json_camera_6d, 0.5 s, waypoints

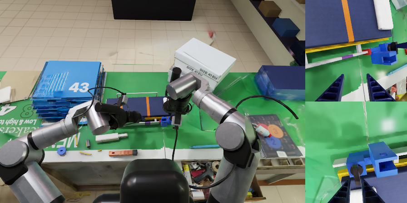R 104 74 921, -5 55 84, -99 -11 1, 19. L -58 93 883, 54 9 84, 83 -25 -50, 36. Camera 922, 4 -59 -81
{"right": {"position": [0.104, 0.074, 0.921], "rotation": [-0.097, 0.830, -0.550, -0.994, -0.109, 0.011], "gripper": 0.019}, "left": {"position": [-0.058, 0.093, 0.883], "rotation": [-0.162, -0.964, 0.210, 0.828, -0.249, -0.503], "gripper": 0.036}}

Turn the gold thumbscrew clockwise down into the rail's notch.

{"right": {"position": [0.102, 0.071, 0.918], "rotation": [0.729, 0.595, -0.338, -0.682, 0.593, -0.427], "gripper": 0.019}, "left": {"position": [-0.058, 0.093, 0.883], "rotation": [-0.161, -0.964, 0.210, 0.828, -0.248, -0.503], "gripper": 0.035}}
